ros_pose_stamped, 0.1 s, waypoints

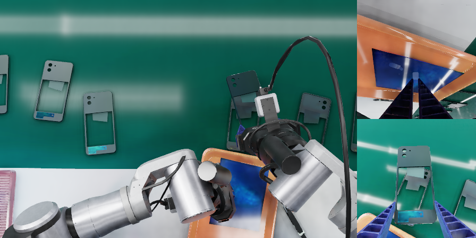R 449 -180 75, 62 17 -77, 26 -97 0, 73. L 293 -120 22, 7 -34 -94, 98 20 0, 11. Camera 138 0 1107, 30 0 -95, 1 -100 0
right_pose: {position: {x: 0.4495, y: -0.1802, z: 0.0745}, orientation: {x: -0.932, y: -0.123, z: -0.338, w: 0.045}}
right_gripper: {position: 0.0734}
left_pose: {position: {x: 0.2935, y: -0.1203, z: 0.0216}, orientation: {x: 0.622, y: 0.763, z: -0.111, w: 0.135}}
left_gripper: {position: 0.0109}

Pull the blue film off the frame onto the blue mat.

right_pose: {position: {x: 0.4490, y: -0.1798, z: 0.0750}, orientation: {x: -0.932, y: -0.122, z: -0.338, w: 0.046}}
right_gripper: {position: 0.0332}
left_pose: {position: {x: 0.2930, y: -0.1173, z: 0.0314}, orientation: {x: 0.620, y: 0.765, z: -0.111, w: 0.136}}
left_gripper: {position: 0.0201}
